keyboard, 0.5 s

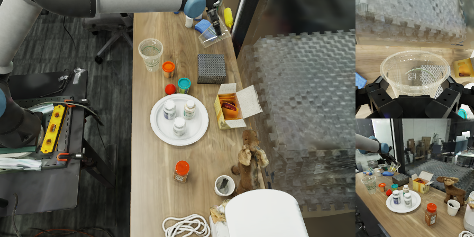R 179 696 738, 41 79 -45, -5 -47 -88, 85. Camera 827, 2 89 45, 100 -3 0

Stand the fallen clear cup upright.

> a48 f18 s3 k1 e17 l14
